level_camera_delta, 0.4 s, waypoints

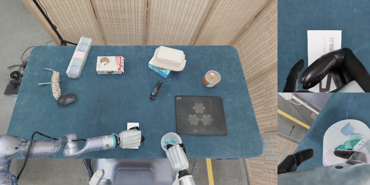R 195 812 -18, 32 92 22, -56 0 83, 38, tips 2 95 118, -10 127 143, -18 87 88, -34 86 78, -50 86 70. L -31 815 57, 0 98 21, 100 0 -2, 86, tips -8 79 132, 1 151 142, 15 84 91, 30 86 78, 46 87 67. Camera 851, 0 94 34, 100 0 0

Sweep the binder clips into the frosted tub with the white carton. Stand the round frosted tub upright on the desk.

R501485500500500500506t500500499 L499485499499500500506t500501500i500499500
